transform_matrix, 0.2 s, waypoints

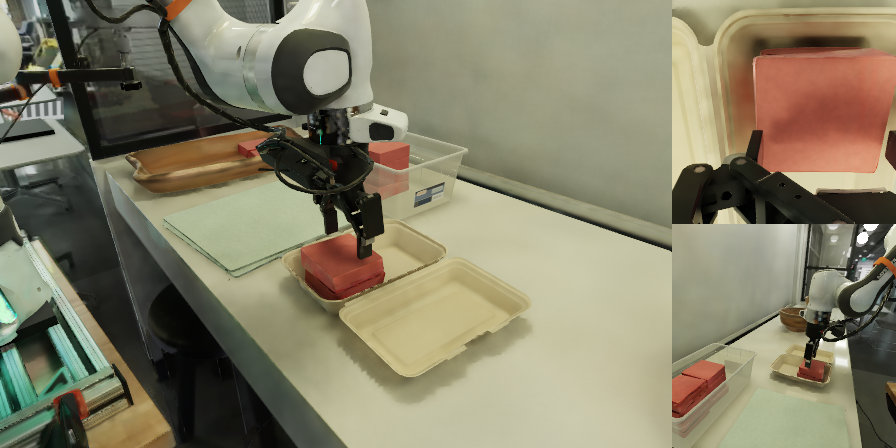R 427 -239 71, 3 0 -100, 17 98 1, 88. Camera 25 -689 409, 58 68 -45, 75 -66 -5
matrix: -0.984 0.175 0.029 0.427 0.175 0.985 0.002 -0.239 -0.028 0.007 -1.000 0.071; gripper: 0.088

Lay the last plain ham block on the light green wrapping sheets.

matrix: -0.976 0.220 -0.009 0.420 0.220 0.976 0.012 -0.229 0.011 0.009 -1.000 0.117
